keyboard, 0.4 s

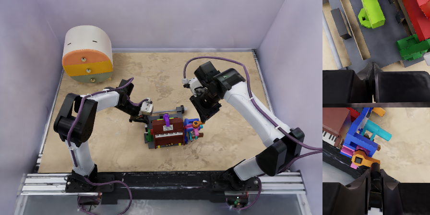R 172 761 378, -19 98 10, 79 9 60, 16. L -62 926 440, 79 58 -19, -22 -3 -98, 0. Camera 966, 0 87 49, 100 0 0

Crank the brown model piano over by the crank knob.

R> d1 r1 s10 k1 x16
